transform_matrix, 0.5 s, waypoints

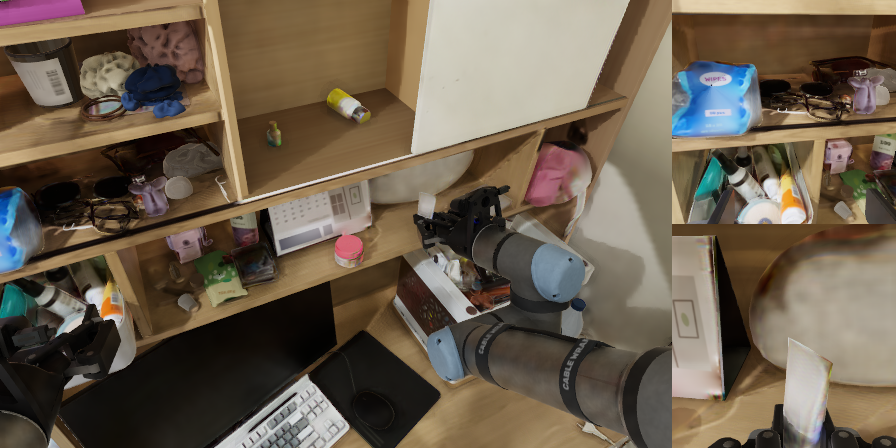R 607 -435 510, 94 9 -34, 10 -100 0, 25. L 461 169 701, 94 -14 -30, -15 -99 0, 87. Camera 55 19 1109, 68 -32 -66, -43 -90 0
right matrix: 0.340 0.095 0.935 0.607 0.031 -0.995 0.090 -0.435 0.940 -0.002 -0.342 0.510; gripper: 0.025
left matrix: 0.297 -0.147 0.944 0.461 -0.047 -0.989 -0.139 0.169 0.954 -0.003 -0.300 0.701; gripper: 0.087

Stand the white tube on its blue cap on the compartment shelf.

right matrix: 0.341 0.095 0.935 0.546 0.031 -0.995 0.090 -0.371 0.940 -0.001 -0.342 0.644; gripper: 0.000
